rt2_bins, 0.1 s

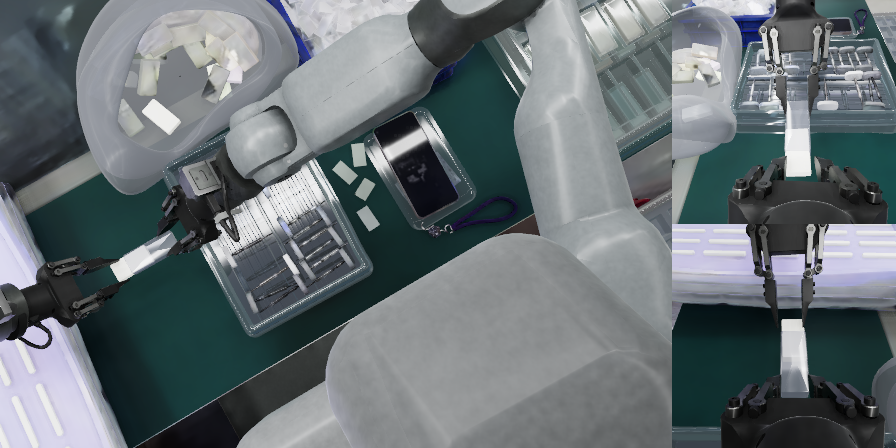R 377 155 107, 0 63 -78, 100 0 0, 31. L 373 234 115, 2 -69 -72, -100 0 -4, 33. Camera 103 22 1336, 14 -8 -99, -51 -86 0

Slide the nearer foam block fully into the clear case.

0 128 128 128 128 128 128 188 128 130 128 105 131 127 158
